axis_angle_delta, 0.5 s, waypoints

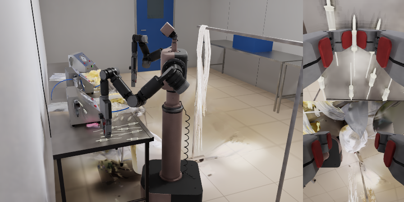R 346 -434 124, 4 -1 -100, -2 -100 1, 106. L 434 377 4, 1 0 -100, 41 -91 1, 11. Base. Camera 59 1975 841, 5 -94 -34, -100 -5 0

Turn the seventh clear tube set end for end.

right position: 0.0 -0.1 0.0; rotation: 0.64 0.45 -0.63 0.2; gripper: 10.6
left position: 0.1 0.4 0.8; rotation: 0.12 0.56 0.82 0.4; gripper: 1.0
base: 0.0 0.0 -0.1
